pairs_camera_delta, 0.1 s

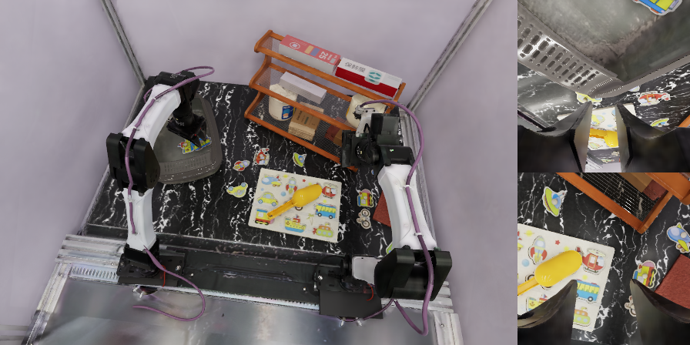R 281 -44 894, -7 -19 98, 100 -6 6, 53. L -200 -104 995, -3 46 89, 46 -78 42, 25. Camera 975, 1 -48 -88

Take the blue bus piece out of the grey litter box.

R: position x=+0 y=+0 z=+0 grip=-1 | L: position x=-33 y=-54 z=+34 rotation rx=+6.6 ry=-13.6 rz=-25.1 grip=+7
